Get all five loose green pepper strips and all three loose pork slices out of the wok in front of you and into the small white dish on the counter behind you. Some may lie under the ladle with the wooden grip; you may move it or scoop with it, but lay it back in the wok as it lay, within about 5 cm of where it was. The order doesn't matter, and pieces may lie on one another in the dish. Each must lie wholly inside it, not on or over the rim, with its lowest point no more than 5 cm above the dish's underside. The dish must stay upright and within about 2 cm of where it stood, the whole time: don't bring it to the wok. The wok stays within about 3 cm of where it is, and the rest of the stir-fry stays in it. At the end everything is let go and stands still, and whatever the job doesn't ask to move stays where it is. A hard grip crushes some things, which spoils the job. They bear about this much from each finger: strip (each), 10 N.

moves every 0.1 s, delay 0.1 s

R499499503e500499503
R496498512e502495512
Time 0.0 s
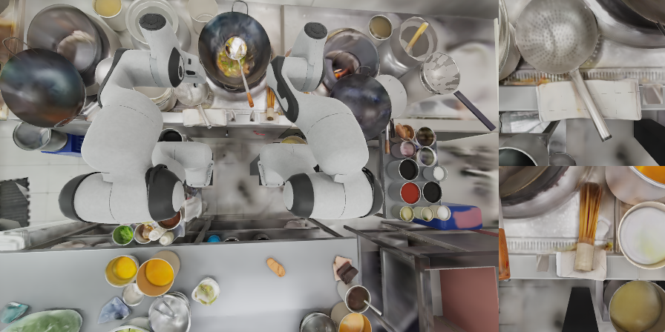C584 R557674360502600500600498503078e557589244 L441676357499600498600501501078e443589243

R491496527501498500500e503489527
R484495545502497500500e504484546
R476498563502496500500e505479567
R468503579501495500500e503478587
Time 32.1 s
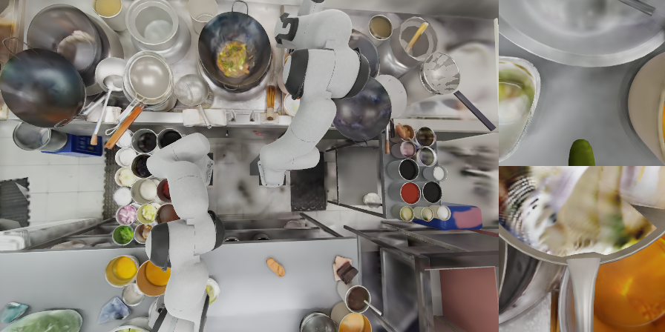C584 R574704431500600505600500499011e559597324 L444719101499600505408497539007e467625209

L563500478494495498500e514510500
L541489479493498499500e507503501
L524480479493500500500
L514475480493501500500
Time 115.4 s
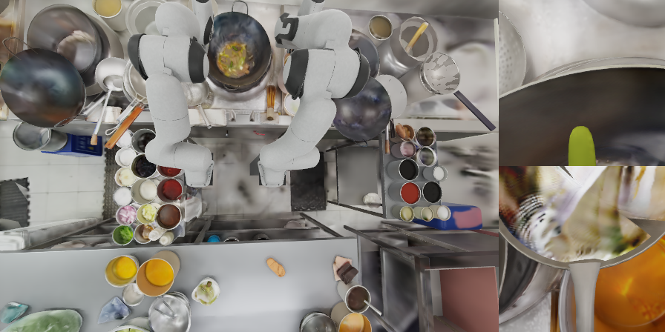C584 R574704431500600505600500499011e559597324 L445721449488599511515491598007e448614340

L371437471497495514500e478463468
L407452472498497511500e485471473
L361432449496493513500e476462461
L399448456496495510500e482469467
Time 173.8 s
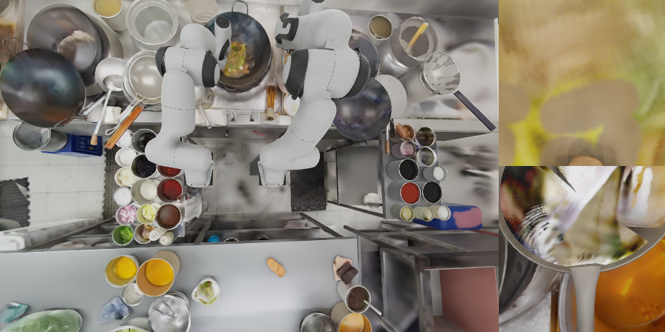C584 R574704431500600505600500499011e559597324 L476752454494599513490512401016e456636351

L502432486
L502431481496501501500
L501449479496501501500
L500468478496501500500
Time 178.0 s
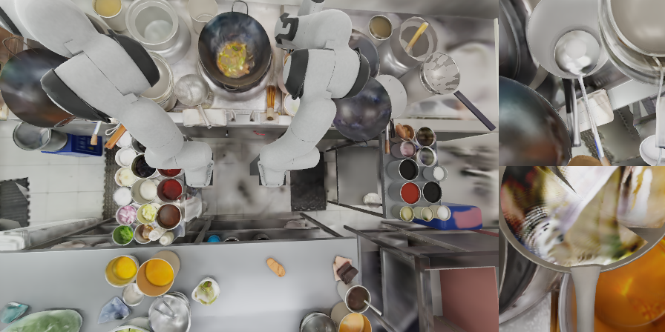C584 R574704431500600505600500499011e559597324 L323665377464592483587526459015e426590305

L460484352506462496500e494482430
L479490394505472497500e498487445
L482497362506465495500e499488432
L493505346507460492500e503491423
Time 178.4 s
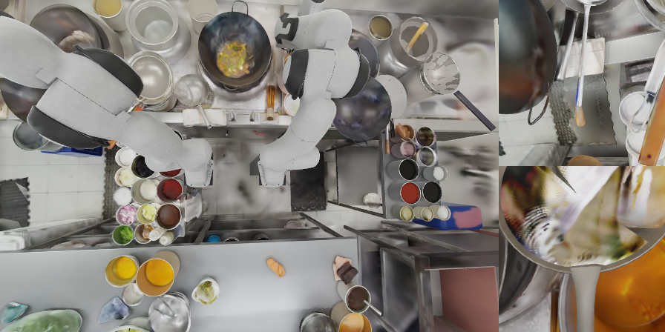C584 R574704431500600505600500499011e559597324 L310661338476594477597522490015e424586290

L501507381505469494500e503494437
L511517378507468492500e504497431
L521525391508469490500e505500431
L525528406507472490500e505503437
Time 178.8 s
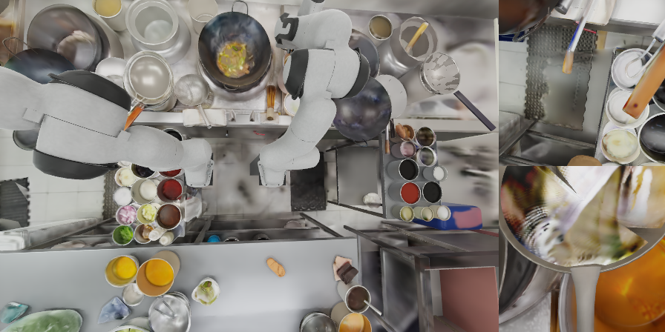C584 R574704431500600505600500499011e559597324 L308663299491597476596514524015e424585275

L523524434506480493500e505503449
L518516467504488496500e504503463
L512509491501494499500
L508505500499496500500
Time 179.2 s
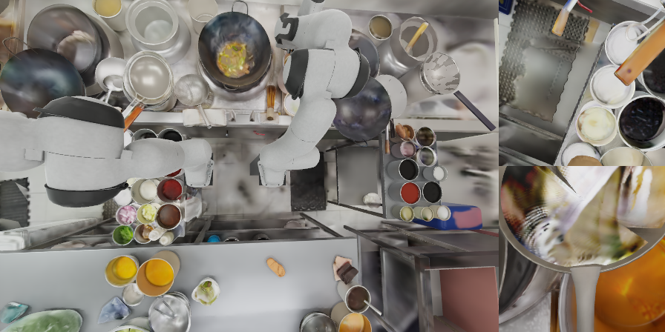C584 R574704431500600505600500499011e559597324 L312668281501599483592506539015e425585265

L506504502498497500500
L505504501498498500500
L505504500498498500500
L504503499
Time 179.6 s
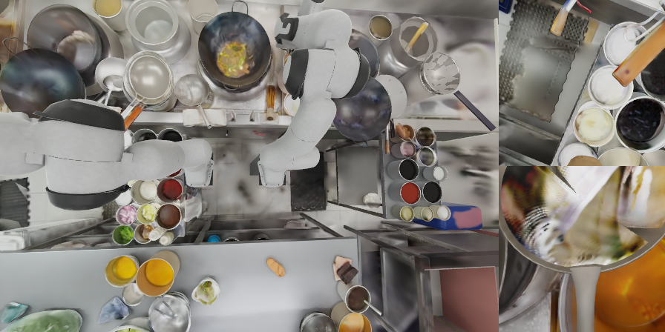C584 R574704431500600505600500499011e559597324 L313668282501598481591507540015e425585263

L503502499
L502501498
hold
hold
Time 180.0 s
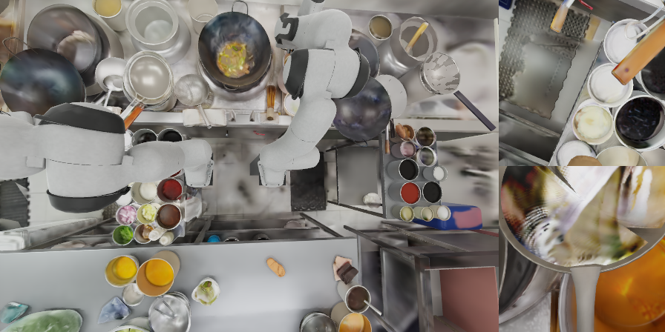C584 R574704431500600505600500499011e559597324 L314669282501598481591507541015e425585262

hold
hold
L496497494500498501500e499500501
L488488474502492503500e501501492
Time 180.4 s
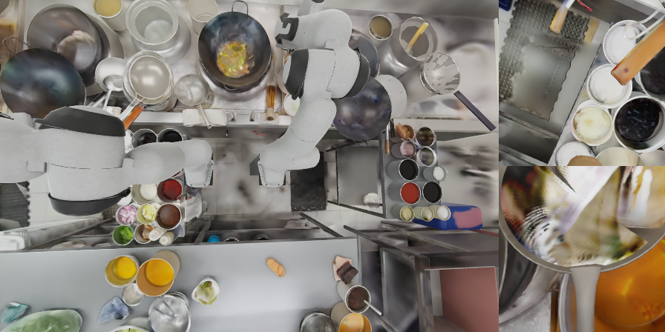C584 R574704431500600505600500499011e559597324 L314669282501598482591506541015e425586260

L477475440505483507500e503504479
L467461397510473512500e507508461
L467452352514462516500e513514443
L478462381512470514500e513513451
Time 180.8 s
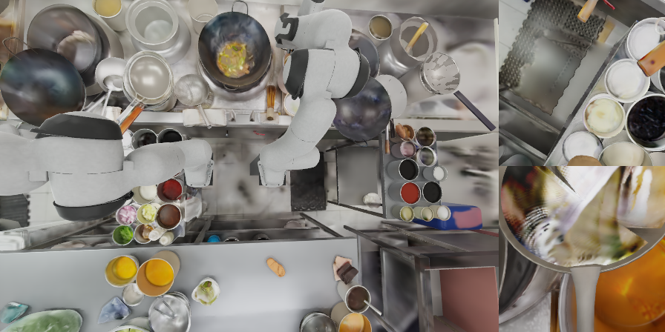C584 R574704431500600505600500499011e559597324 L307662258497599485578511561014e427587254

L491466352514464515500e518519441
L510475322515456517500e524526434
L509480360511464514500e518521452
L535490323512457515500e526529444
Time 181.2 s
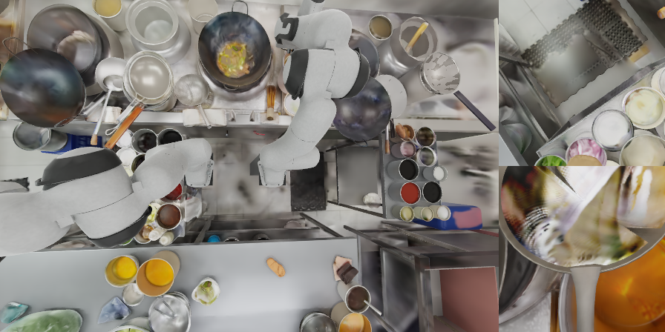C584 R574704431500600505600500499011e559597324 L309656209489599494546510588014e431593238

L526493382509470511500e519522460
L557507341509459512500e526531454
L541502387505470509500e519523468
L583520344506457509500e529534459
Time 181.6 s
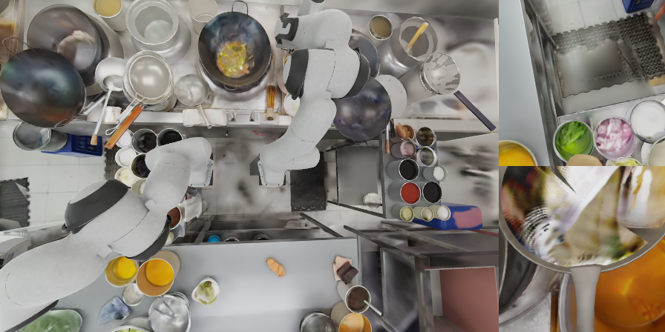C584 R574704431500600505600500499011e559597324 L325662166484599499510502599014e439601225

L562512388504469508500e523526470
L608534355505457507500e533538464
L579521397503469507500e525529474
L625544375503458504500e533540470
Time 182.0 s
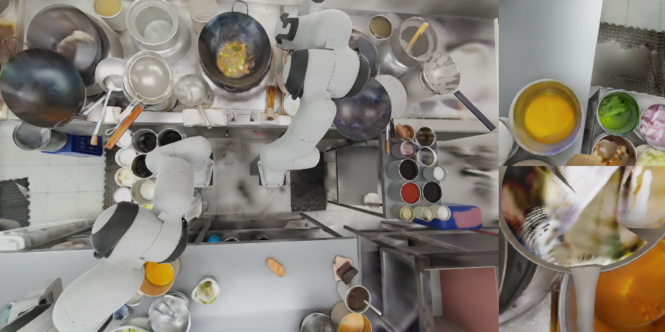C584 R574704431500600505600500499011e559597324 L354676130483599500472496596014e446610215

L590527411501470504500e525529479
L634548399501461501500e532540477
L596527428499472502500e524529485
L636546423499464499500e531537484
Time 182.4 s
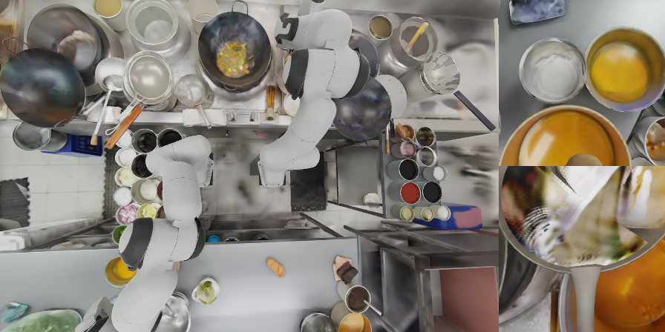C584 R574704431500600505600500499011e559597324 L384693108486599501445492583014e454619208

L597524444497474500500e522526490
L630539444498468497500e528534489
L591519458496477498500e520523494
L616529461497473496500e523529494
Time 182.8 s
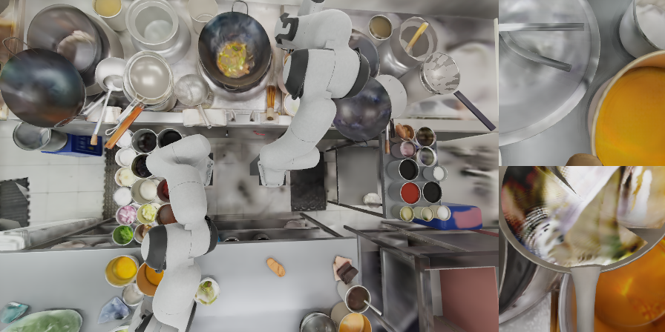C584 R574704431500600505600500499011e559597324 L419712095492600502423492563014e462630204

L623532468497473494500e525531495
L596517473496479496500e519522498
L588513477495482497500e519520499
L563499479494486498500e513513500
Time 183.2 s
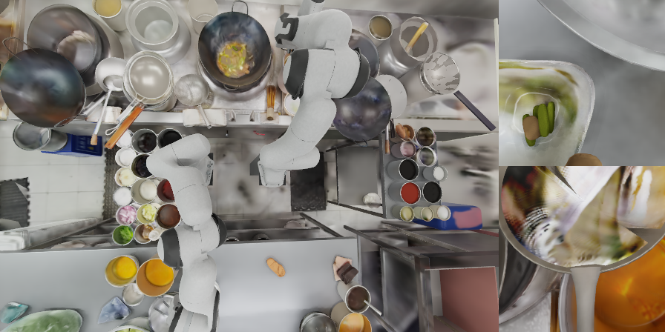C584 R574704431500600505600500499011e559597324 L451729092499600506410496544014e467638202

L541487479493490498500e507505501
L524477479492494500500
L514471479492496501500
L512469480492497501500
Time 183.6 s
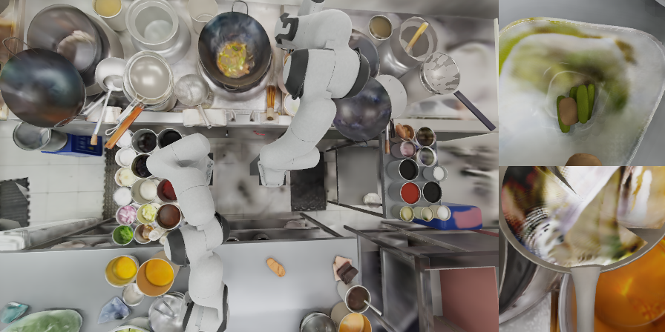C584 R574704431500600505600500499011e559597324 L461734092501600507407498537014e470643202

L512469480492498501500
L512470481492498501500
L510473484494499501500
L507480491496499501500
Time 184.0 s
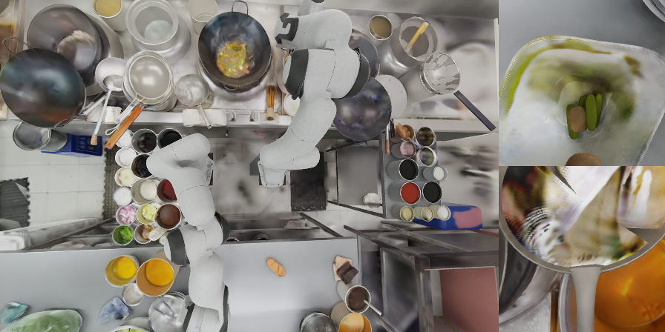C584 R574704431500600505600500499011e559597324 L463730088501600502406500535014e470642202

L504488497
L502496502
L500501504
L499503504
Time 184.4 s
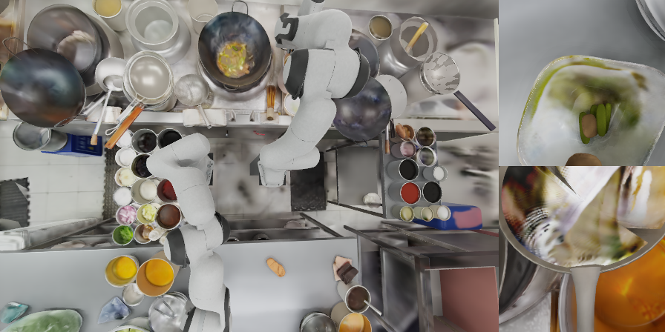C584 R574704431500600505600500499011e559597324 L464726086501600499406501534014e470642202

L498503504
L498502503
L498501502
hold
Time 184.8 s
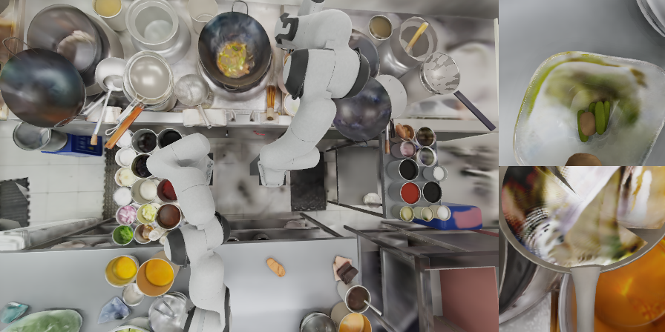C584 R574704431500600505600500499011e559597324 L464727087500600500406500535014e470642202

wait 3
L499514498
L498529496
L498532496
L499544493
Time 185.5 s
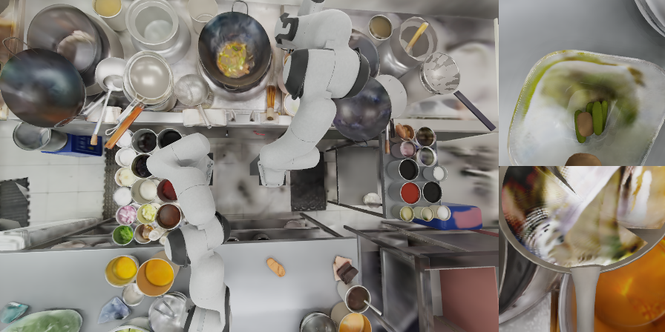C584 R574704431500600505600500499011e559597324 L463730088499600500406499535014e471643202

L499551491
L499544489
L500547487
L501549487
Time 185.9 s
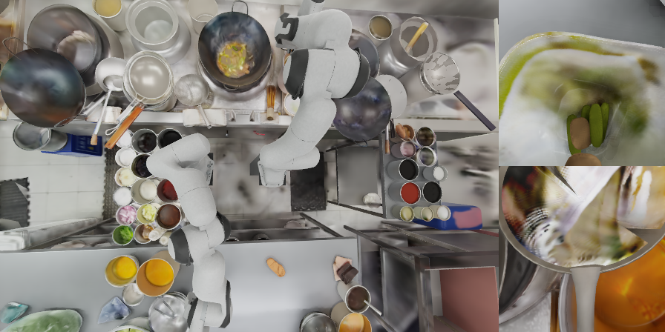C584 R574704431500600505600500499011e559597324 L462742088497600501406497535014e470649200

L502542487499500497500
L503534488499500497500
L503525488498501496500
L504516489498501496518
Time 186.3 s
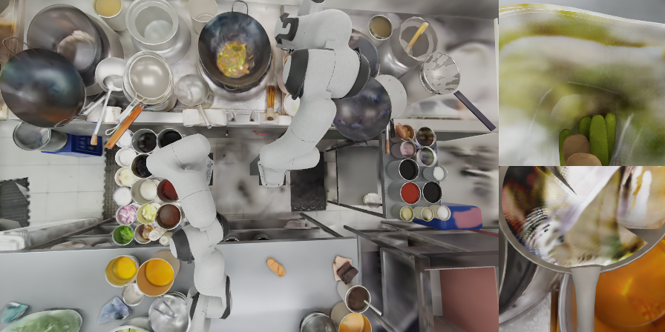C584 R574704431500600505600500499011e559597324 L462751088496600501406496535014e469655199

L504511489498501495518
L504508490499500495511
L504508491499500495500
L503509492499500496500
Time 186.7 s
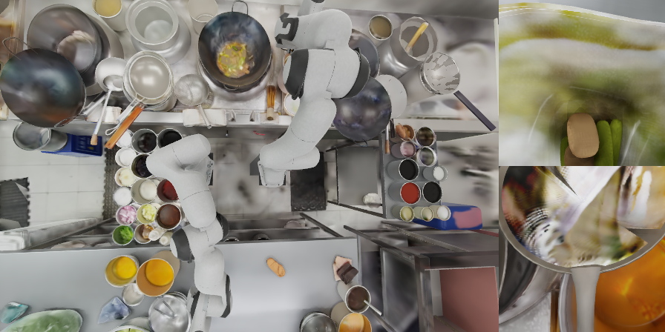C584 R574704431500600505600500499011e559597324 L462751087496600500406497535033e468657198

L503510493499500496500
L503508493499500496500
L504504493
L506480494
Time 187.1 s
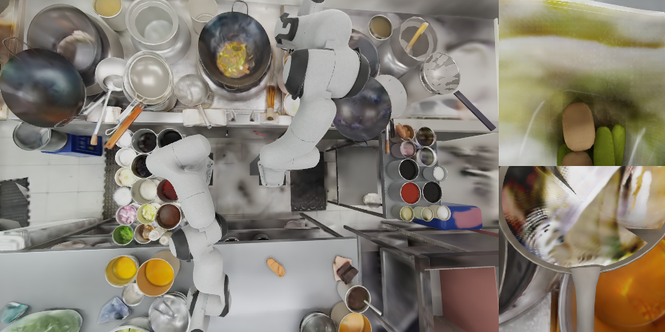C584 R574704431500600505600500499011e559597324 L461755086500600501407499537033e467659198

L506459495
L506442500
L504431506
L503426514503499501492
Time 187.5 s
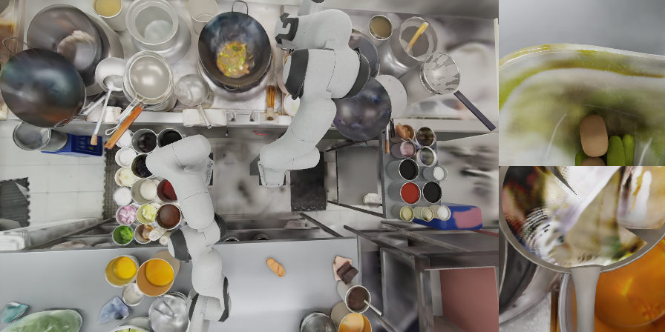C584 R574704431500600505600500499011e559597324 L463745082501600497407502536033e466656198

L502427521504499501492
L501447523504499502500
L499467523504498502505e518464515
L497484522504498503500
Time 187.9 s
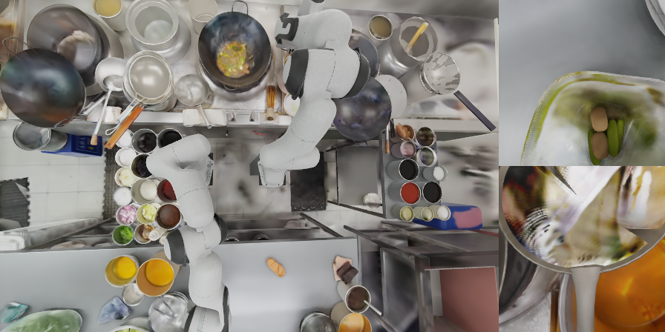C584 R574704431500600505600500499011e559597324 L465729082503600497407504536025e468648200

L496494520504498503500
L497496518503499502500
L497495515503499501500
L497494514
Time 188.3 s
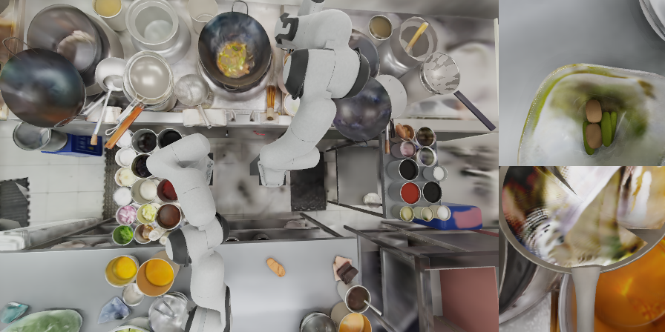C584 R574704431500600505600500499011e559597324 L465728084500600498406501535025e470645201

L496496513
L494501511
L493505508
L495507505
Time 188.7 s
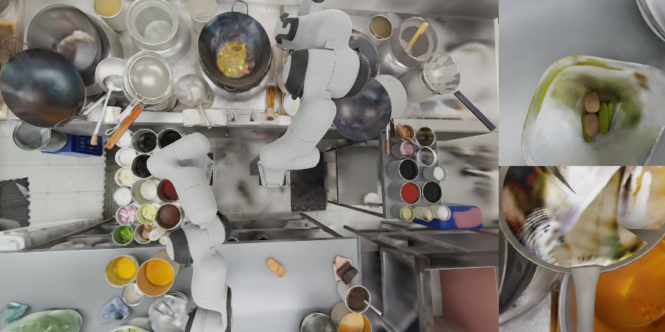C584 R574704431500600505600500499011e559597324 L464725087500600500406500535025e472642203

L497506501
L500503499
L502501497
L503500496
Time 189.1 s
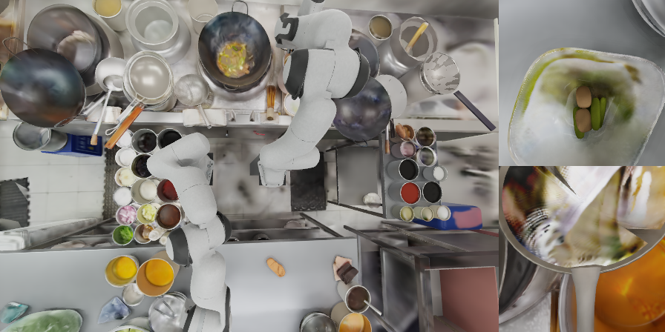C584 R574704431500600505600500499011e559597324 L463727088500600501406500535025e472641203

L502500496
L501500496
L501500496
L500501496
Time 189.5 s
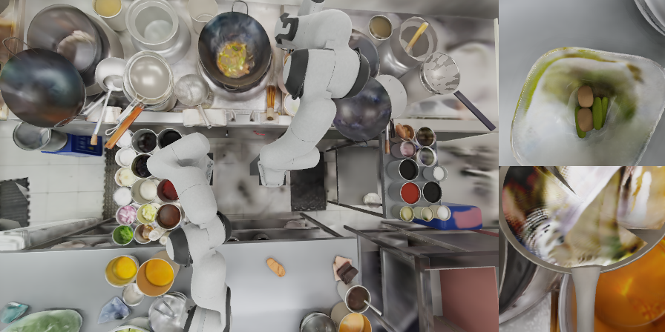C584 R574704431500600505600500499011e559597324 L464726088500600501406500535025e472641203

L500501497
L499502498
L499503498
L498503498
L489498497499503501500e497500499
L462484496498508503500e492492499
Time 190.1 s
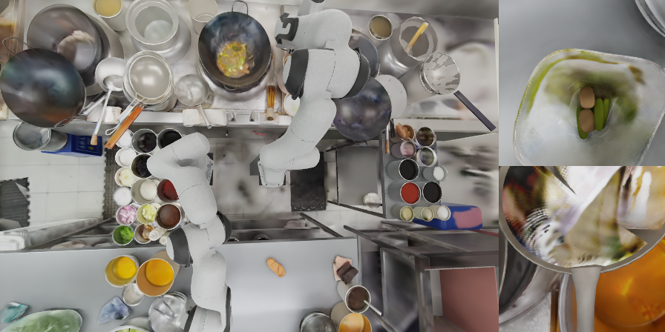C584 R574704431500600505600500499011e559597324 L464726088500600500406500535025e471641203

L421461497496518506500e484480501
L371433505494529510500e474465504
L393442509496525507500e479466506
L364423529495533507500e473452512
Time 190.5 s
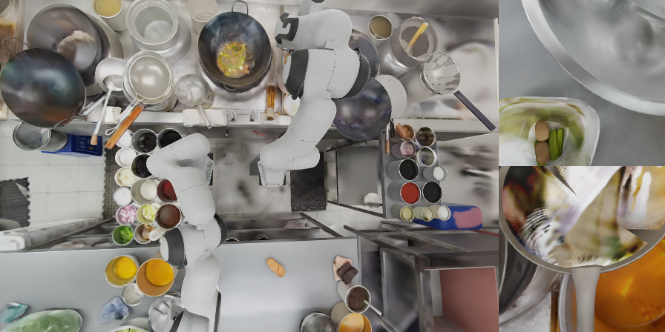C584 R574704431500600505600500499011e559597324 L435714084491599495415495553025e466638202

L410445530498524504500e484460512
L372425555497535506500e478449519
L411446548498527503500e486459518
L365423581496540504500e475447526
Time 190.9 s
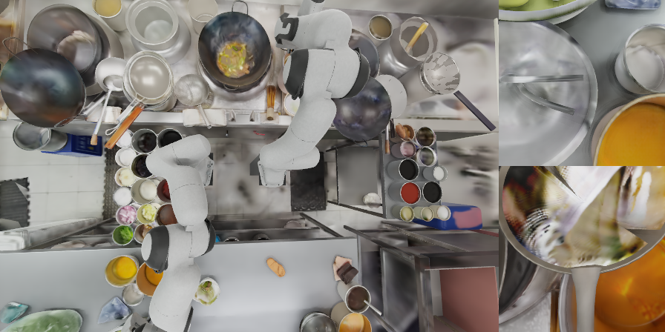C584 R574704431500600505600500499011e559597324 L399694091482598492434494575025e457628204

L404444569497531501500e482457523
L364425611495544501500e472445533
L407448590496533499500e480456528
L377436639494547498500e472446541
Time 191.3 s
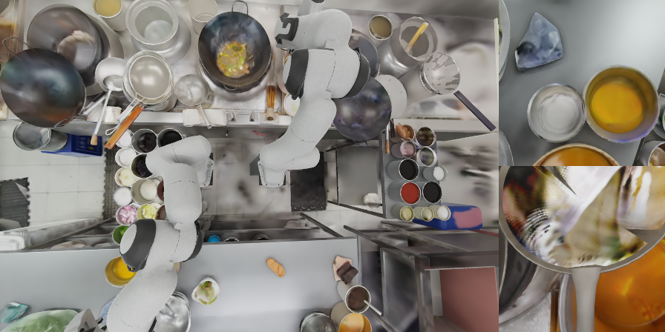C584 R574704431500600505600500499011e559597324 L359673113474596494466497594025e449618209

L420458608495535496500e481458534
L398452660492548494500e473449547
L436472621494535493500e481460539
L424472674491548491500e474454553
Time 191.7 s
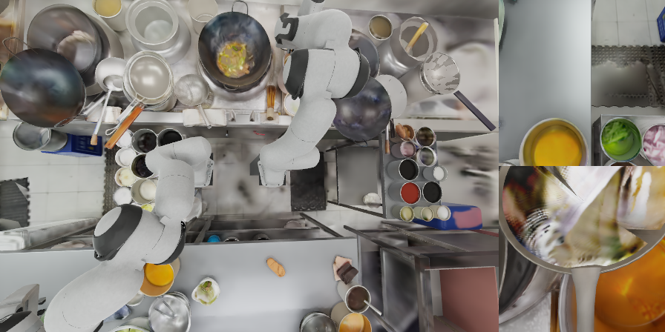C584 R574704431500600505600500499011e559597324 L325655150472596497507505600025e441607217

L455487628492535491500e483464543
L453493677489547488500e478459557
L476504627491534489500e485468546
L481514669489545486500e481465560
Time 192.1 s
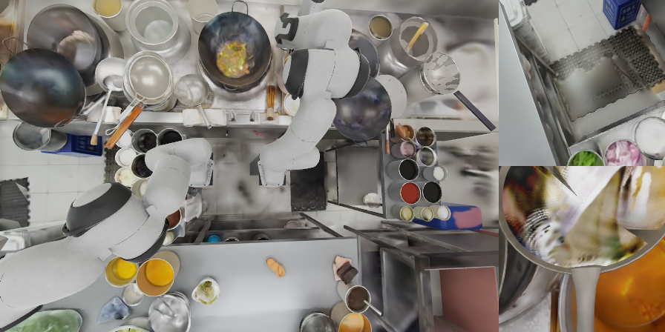C584 R574704431500600505600500499011e559597324 L305647196476597499548512587025e434598228

L496519618491532488500e487473548
L505530651488541485500e485472559
L511530604490528487500e490479547
L522542628488535484500e489479556
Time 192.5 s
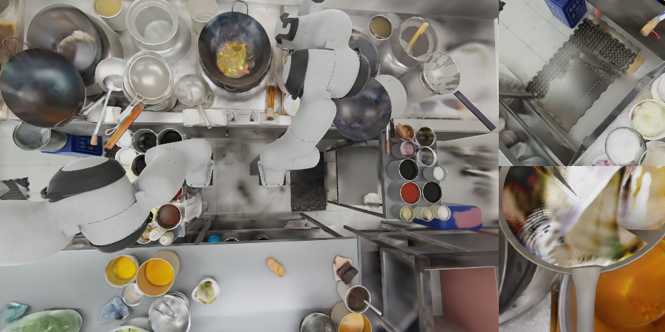C584 R574704431500600505600500499011e559597324 L300648233482598498574515565025e430592239

L534552635486539482500e488480562
L533546602489530484500e492484551
L539551593487528484500e493486553
L539550570488524485500e495489548
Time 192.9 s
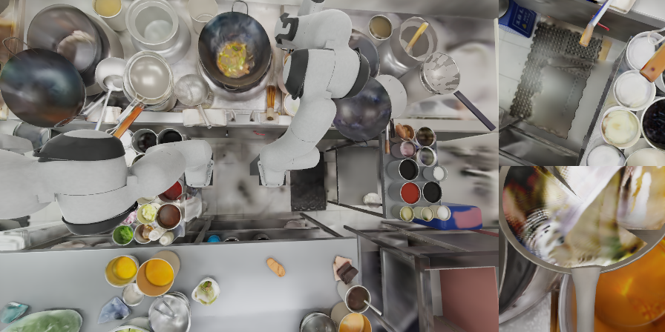C584 R574704431500600505600500499011e559597324 L306657275492599490595511531025e426587253

L536544550491519487500e497493537
L527535528495511489500e498495525
L519525509497505492500
L513519497499502493500
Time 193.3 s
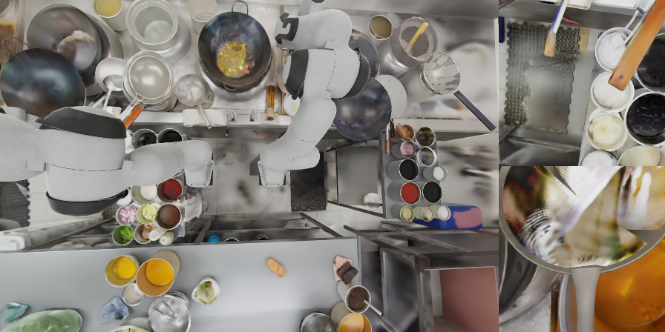C584 R574704431500600505600500499011e559597324 L312664289496598483599506514025e425585261

L512517495500500494500
L512517495501500494500
L512516495501500494500
L510515496500500495500
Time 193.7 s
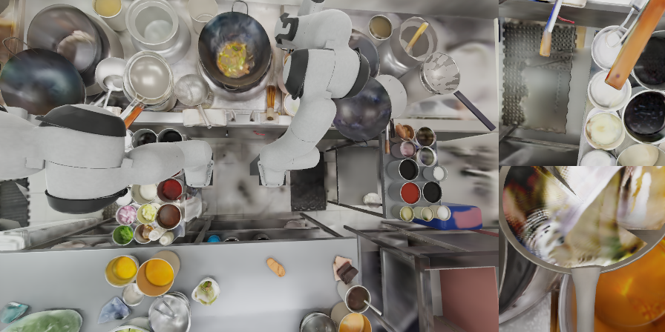C584 R574704431500600505600500499011e559597324 L313666289499599483599504513025e425585262

L507511497
L503506499
L500502500
hold
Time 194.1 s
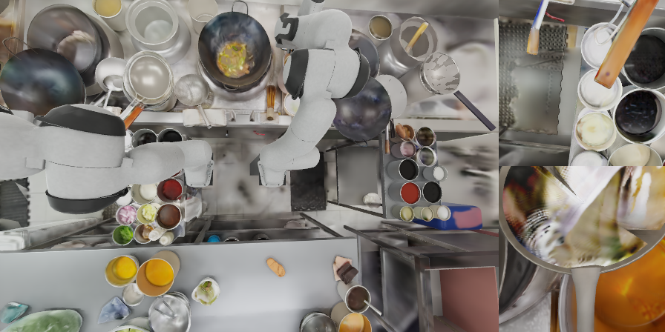C584 R574704431500600505600500499011e559597324 L315669288502599484599500514025e425585262

L498499500
L498498500
L498498500
L498497500
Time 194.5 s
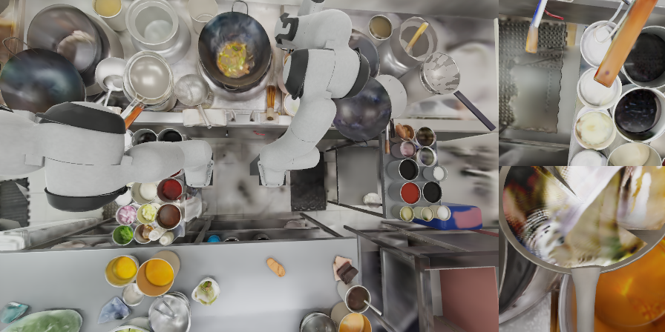C584 R574704431500600505600500499011e559597324 L315669288502598483599500514025e425585263

L498497500
L498498500
hold
hold
L498497508500502502500e500500502
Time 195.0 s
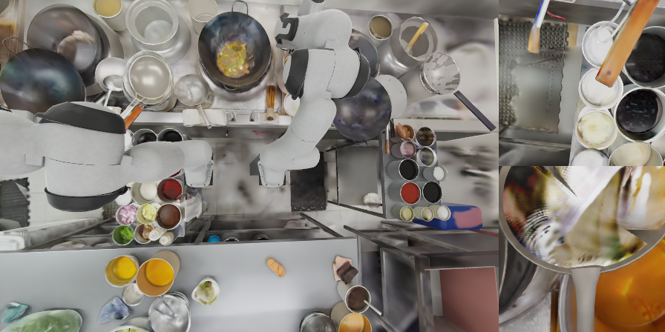C584 R574704431500600505600500499011e559597324 L315668288501598483599501514025e425585263

L492488529498508504500e499498514
L485476563496517509500e498497532
L482466607493528513500e497497555
L487462654490538516500e498499580
L493475625490530513500e498500570
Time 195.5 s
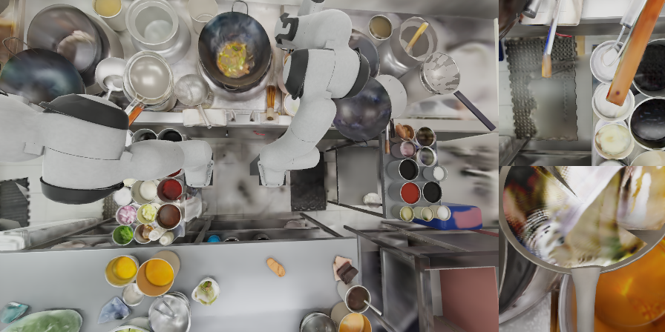C584 R574704431500600505600500499011e559597324 L311659312487598483599511490025e425585272

L507483653488537513500e501506585
L504495602491526509500e500507562
L525499644492537510500e506514574
L520499605494527507500e505512554
